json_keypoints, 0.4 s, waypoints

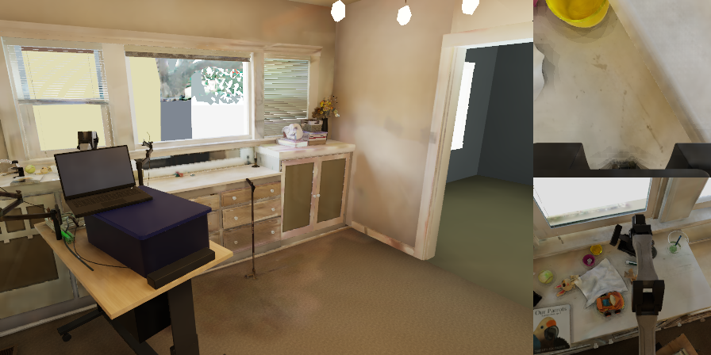R 502 -267 16, 40 16 -90, 66 -74 16, 23. Camera -2247 705 617, 64 -72 -27, -75 -67 0
{"arm": {"points": [454.0, -285.9, 123.9, 488.4, -250.8, 12.4, 516.6, -282.5, 19.4]}}

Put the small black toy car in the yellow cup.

{"arm": {"points": [456.2, -252.2, 184.2, 504.7, -219.7, 78.1, 522.3, -246.3, 82.9]}}
